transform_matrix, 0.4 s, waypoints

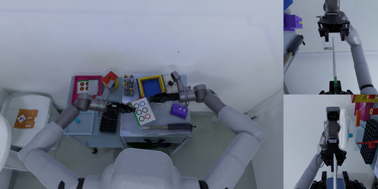R 425 -47 179, -13 99 1, -1 0 -100, 29. L 364 43 174, -13 -99 0, 0 0 100, 3. Camera 30 -1 1134, 40 1 -92, 2 -100 0
right matrix: 0.991 -0.007 -0.130 0.425 0.130 0.005 0.991 -0.047 -0.006 -1.000 0.005 0.179; gripper: 0.029
left matrix: 0.991 0.002 -0.131 0.364 -0.131 0.000 -0.991 0.043 -0.002 1.000 0.000 0.174; gripper: 0.003

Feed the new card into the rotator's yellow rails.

right matrix: 0.991 0.005 -0.130 0.427 0.130 -0.003 0.992 -0.015 0.004 -1.000 -0.003 0.176; gripper: 0.024
left matrix: 0.991 0.002 -0.131 0.364 -0.131 0.005 -0.991 0.042 -0.001 1.000 0.005 0.175; gripper: 0.000
